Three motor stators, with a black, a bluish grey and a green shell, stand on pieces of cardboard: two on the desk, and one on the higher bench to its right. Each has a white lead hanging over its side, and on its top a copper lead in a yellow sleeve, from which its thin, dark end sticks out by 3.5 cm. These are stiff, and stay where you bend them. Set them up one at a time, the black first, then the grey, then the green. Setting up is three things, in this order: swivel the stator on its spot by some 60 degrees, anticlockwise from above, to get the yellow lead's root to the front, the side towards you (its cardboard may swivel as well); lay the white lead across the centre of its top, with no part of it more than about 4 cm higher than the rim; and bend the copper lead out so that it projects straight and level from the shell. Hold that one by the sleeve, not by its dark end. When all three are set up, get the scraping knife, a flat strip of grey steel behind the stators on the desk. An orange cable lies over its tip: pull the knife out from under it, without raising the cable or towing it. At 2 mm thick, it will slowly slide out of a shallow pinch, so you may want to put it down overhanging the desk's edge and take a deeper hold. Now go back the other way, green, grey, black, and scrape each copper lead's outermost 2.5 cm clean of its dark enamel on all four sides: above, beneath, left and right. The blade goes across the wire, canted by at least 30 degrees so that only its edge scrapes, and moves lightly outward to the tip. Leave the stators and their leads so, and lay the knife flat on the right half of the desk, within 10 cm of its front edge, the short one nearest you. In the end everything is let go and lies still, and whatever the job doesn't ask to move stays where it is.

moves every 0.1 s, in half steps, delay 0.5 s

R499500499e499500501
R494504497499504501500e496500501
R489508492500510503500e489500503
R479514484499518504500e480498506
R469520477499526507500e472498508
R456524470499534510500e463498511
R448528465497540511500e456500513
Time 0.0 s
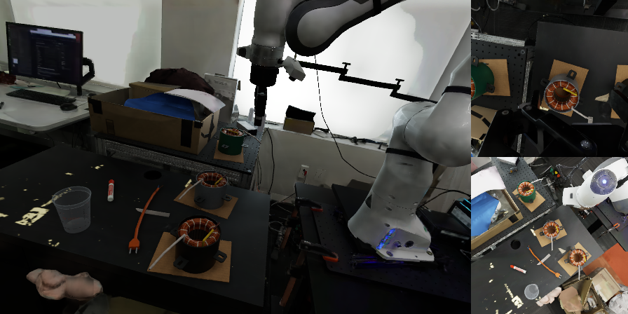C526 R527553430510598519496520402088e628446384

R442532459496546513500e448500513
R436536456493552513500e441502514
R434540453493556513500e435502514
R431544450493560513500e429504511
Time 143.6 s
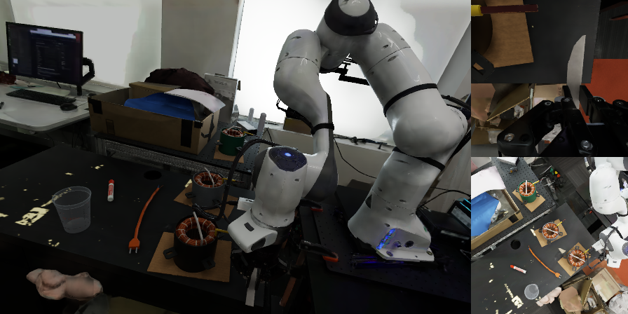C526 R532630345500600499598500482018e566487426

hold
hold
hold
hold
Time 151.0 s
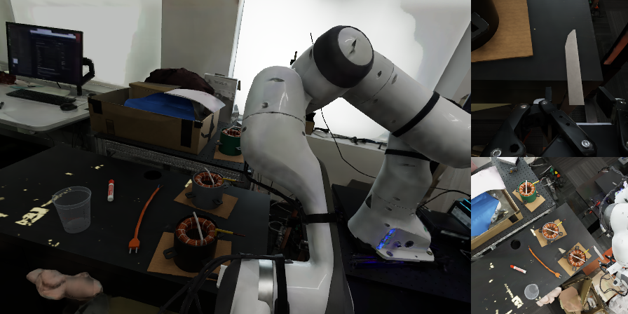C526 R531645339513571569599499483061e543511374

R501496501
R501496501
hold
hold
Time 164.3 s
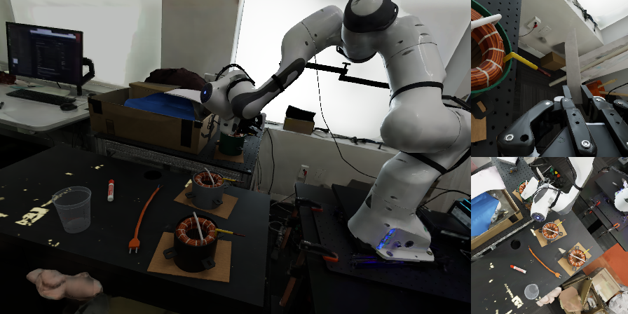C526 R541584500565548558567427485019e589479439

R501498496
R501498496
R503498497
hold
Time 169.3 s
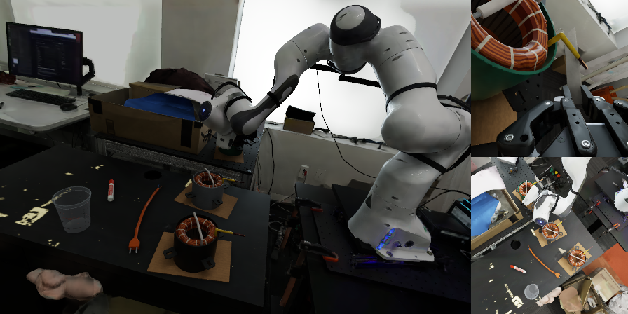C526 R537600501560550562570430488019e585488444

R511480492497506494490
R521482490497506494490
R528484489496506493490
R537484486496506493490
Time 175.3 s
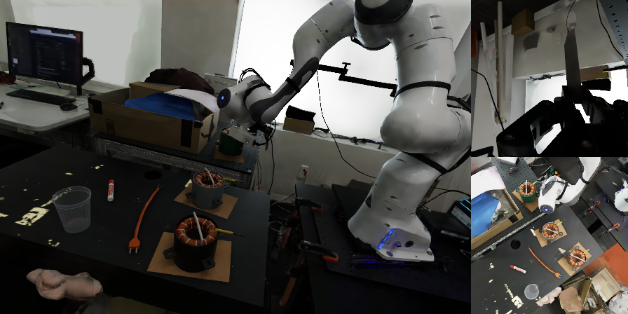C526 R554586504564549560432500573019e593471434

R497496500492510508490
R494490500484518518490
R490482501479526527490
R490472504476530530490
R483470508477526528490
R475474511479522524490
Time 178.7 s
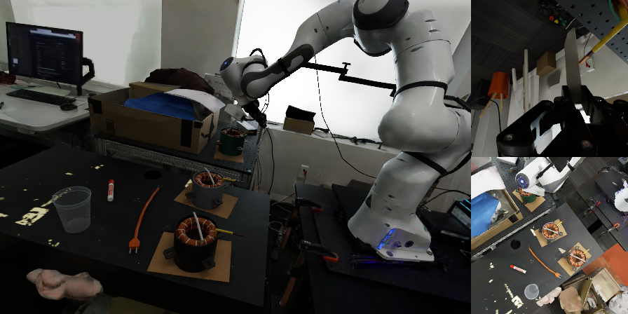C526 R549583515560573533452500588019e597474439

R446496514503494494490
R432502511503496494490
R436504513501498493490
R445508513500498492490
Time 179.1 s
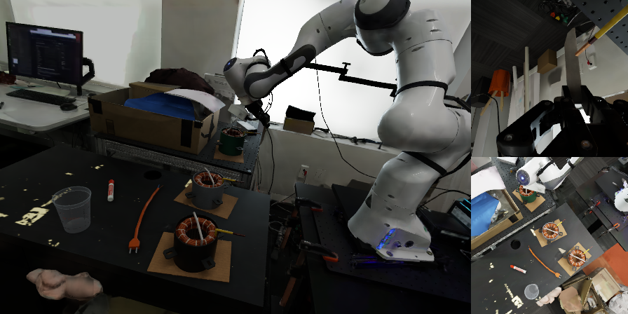C526 R553583518561572533452501588019e598474439

R463508508500500492490
R479506504500500492490
R489506494500500494490
R499502484501500493490
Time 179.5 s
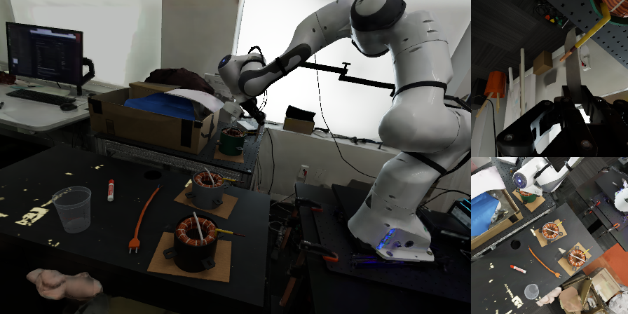C526 R544581518559573535450499587019e595475440

R506500480501500493490
R509500477501500493490
R517500477501500493490
R527500476501502493490
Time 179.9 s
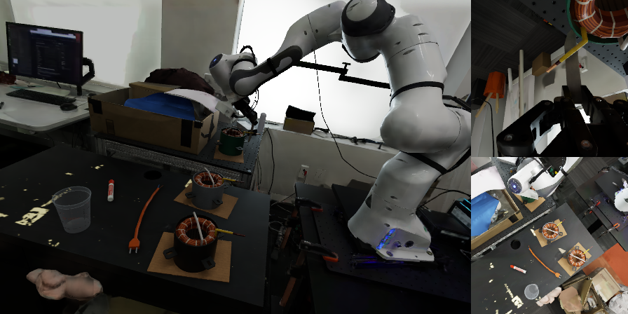C526 R537582518559572535450499587019e591479441

R535498476501502493490
R541496476503502494490
R547494476
R548492475
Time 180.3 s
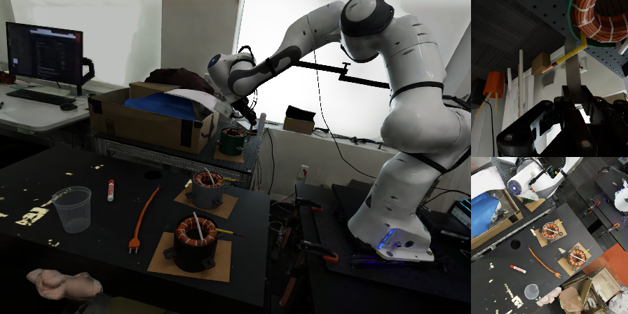C526 R536582517559572535449500586019e590480440

R547492476
R544492476
R545494477
R545494477
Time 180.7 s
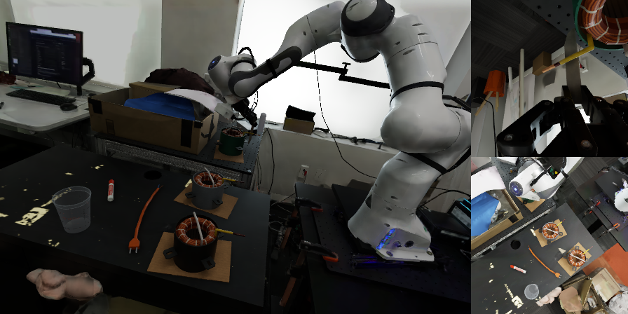C526 R538583515560572535449501586019e590479440

R551494477
R557494477
R555494479
R554494480
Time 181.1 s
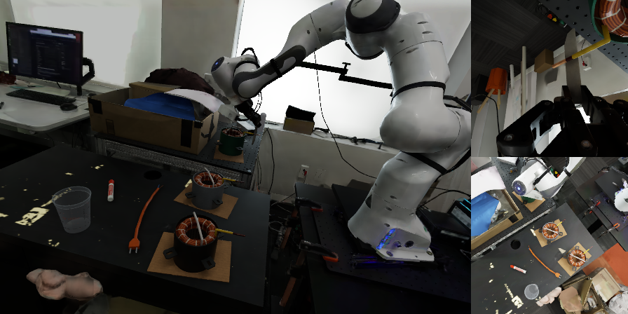C526 R542583514561571535450501586019e592477439

R541494482484480490490
R528494483467462482490
R520494486442432465490
R517494489425412456490
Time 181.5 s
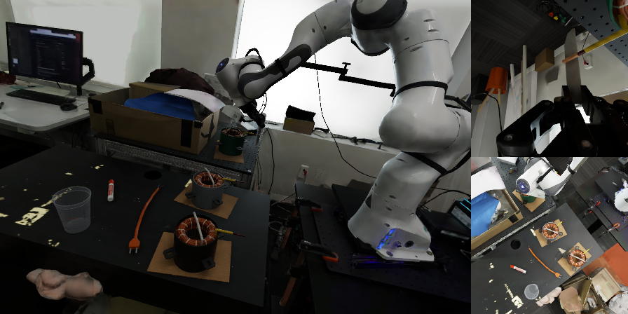C526 R547583513562571535450501586019e595474438

R516494490414398448490
R516494493410392446490
R516494496407388443490
R516496499407386443490
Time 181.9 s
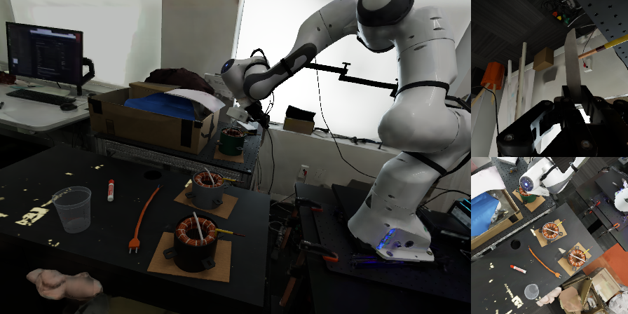C526 R551583512561571535441512580019e598471437

R514496500407386440490
R513498501410388443490
R514500503435416457490
R514500503435416455490
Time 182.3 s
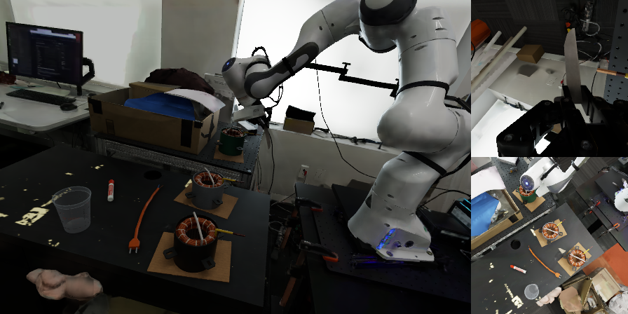C526 R551582511561572534421553530019e599471437

R516500504428408450490
R514500503419396445490
R513498504414390442490
R511498506422402448490
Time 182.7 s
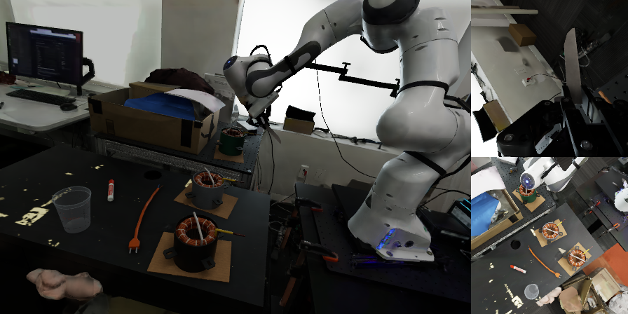C526 R551582510560572534440569460019e601471438

R513498507432414455490
R514484506456442467490
R516470507477466480490
R518446507492484489490
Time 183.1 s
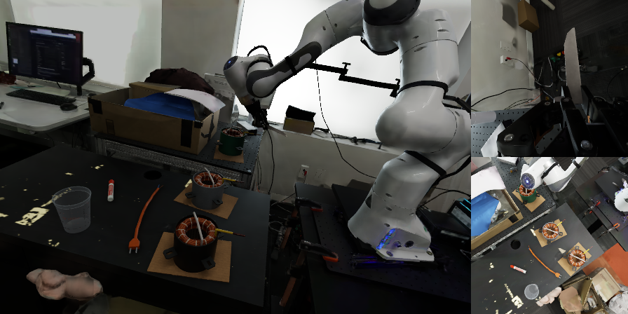C526 R551582510560572534484553417019e603472439

R523426506500492492490
R527420504501496493490
R527422499503498494490
R525444494503498494490
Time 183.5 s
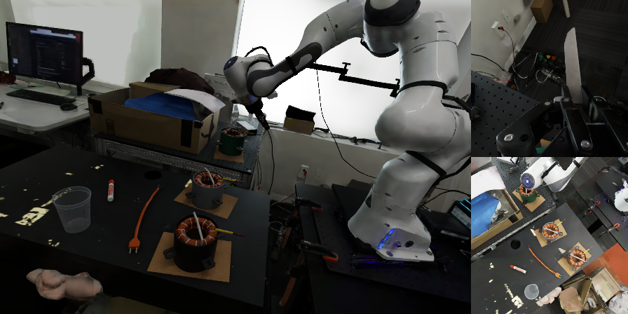C526 R552582509560572534527521406019e604472440

R524464493501500493490
R524480490501500493490
R523488489501500493490
R521490490500500494490
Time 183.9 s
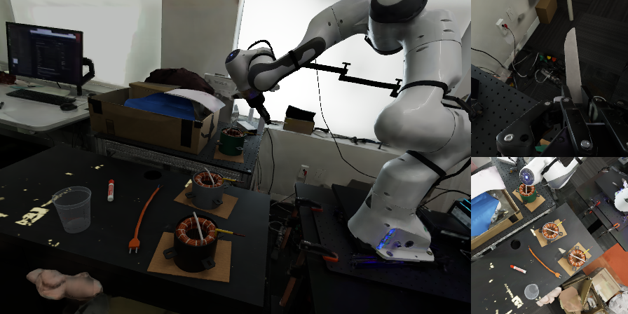C526 R552575511559572535533518407019e606470438

R521488490
R518488493
R513488496
R507492499
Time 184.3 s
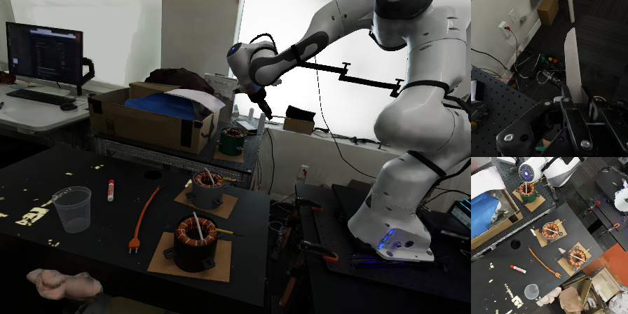C526 R553571511559572536533519407019e607468436

R501496499
hold
hold
hold
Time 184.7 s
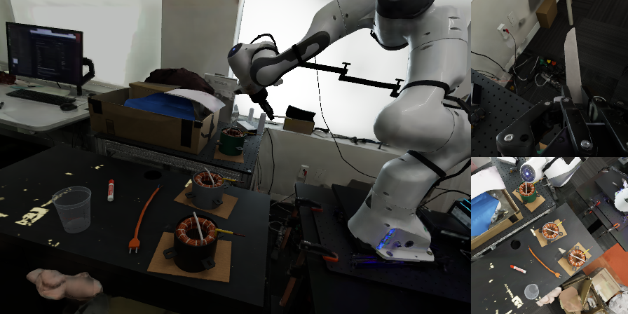C526 R555570510561571535533518407019e607467436

hold
hold
hold
hold
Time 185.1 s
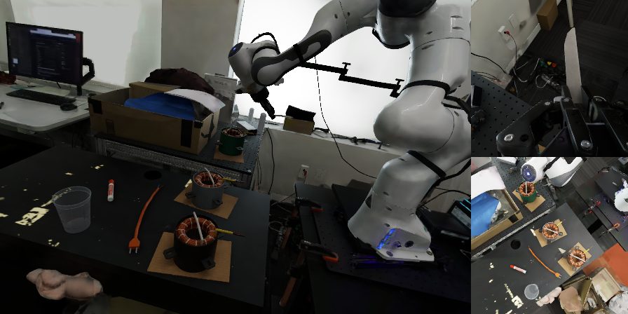C526 R555569510561570536534518408019e607466435

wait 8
R493506496499498499490e494502503
R479514482494492497490e484504501
R458528458486482491490e467508499
R435546429479470484490e448510493
R417560399473458479490e429512486
R407570375468450473490e414514476
R407576356463442469490e404514466
R413578342460438463490e397514453
R421576333460434460490e395514440
R434574329460430458490e395514429
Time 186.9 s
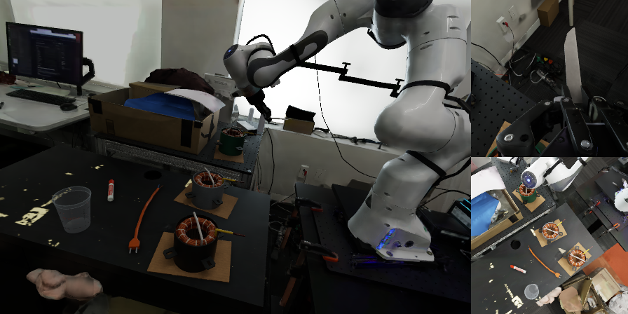C526 R549573503560571536543509410019e603467434

R446570330462430456490e403514419
R462566334463432455490e408514411
R475560344468434456490e420512405
R483552359472438458490e429512404
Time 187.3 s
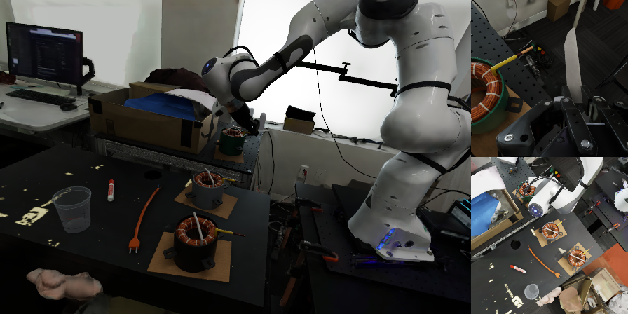C526 R534584480561569539566484427019e589470429

R493544374475444460490e442510405
R499538394479452465490e455508412
R504532417482460470490e466506424
R506526441486468477490e477504441
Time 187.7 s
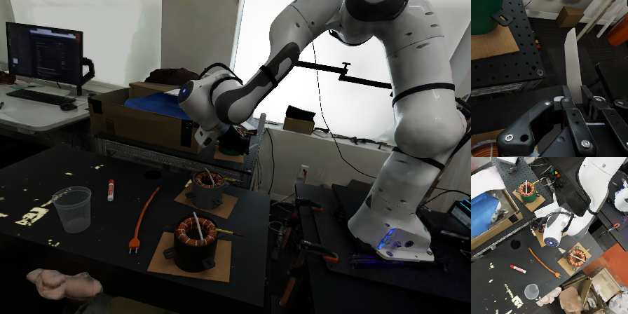C526 R525594452561564547579455459019e574472418

R507518465490478484490e487502459
R506514486494488492490e496500479
R506510500496494496490
R506510506
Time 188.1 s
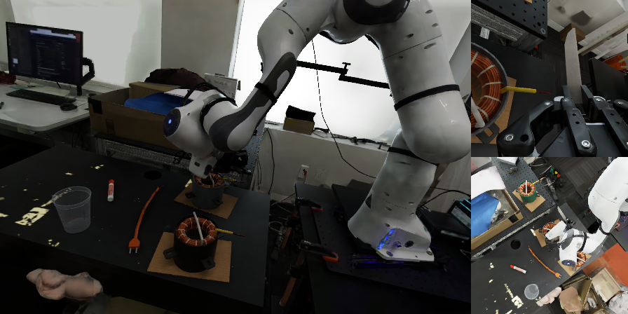C526 R524600431559558556575435488019e565474405

R506510506
R504510501
R503510500
R504508499
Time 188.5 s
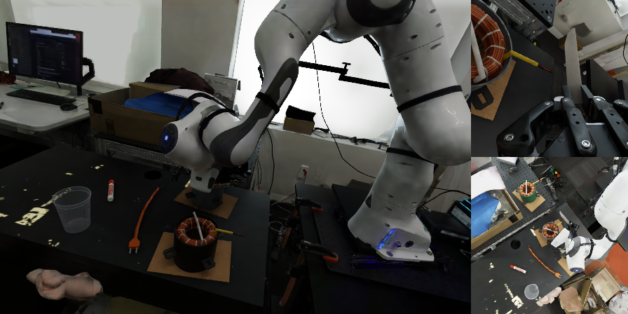C526 R524602424558556560570429499019e562475398

R503506500
hold
hold
hold
